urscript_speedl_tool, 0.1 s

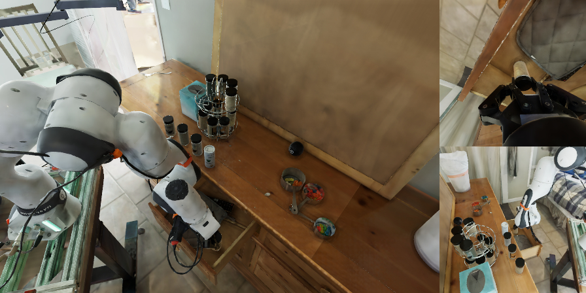R -13 905 353, 33 94 -4, 7 2 100, 44. Camera 736, 0 74 68, 100 0 0

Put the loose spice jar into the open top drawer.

speedl(in_tool([0.001, -0.001, 0.007, 0.00, 0.00, 0.00]), a=5)
rq_move(243)
